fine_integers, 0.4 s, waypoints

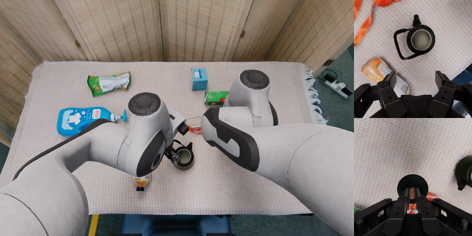R 472 -216 144, 0 0 -100, -36 93 0, 10. L 370 9 174, -8 -8 -99, -68 -72 11, 67. Camera 188 -35 880, 41 1 -91, -1 -100 -1
47209,-21591,14402,5712,-30887,-58,1026,37028,861,17426,28205,-11192,-607,6675

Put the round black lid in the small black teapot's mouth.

45573,-18313,15081,5703,-30880,-43,0,36826,5559,18044,28434,-11292,-463,8468
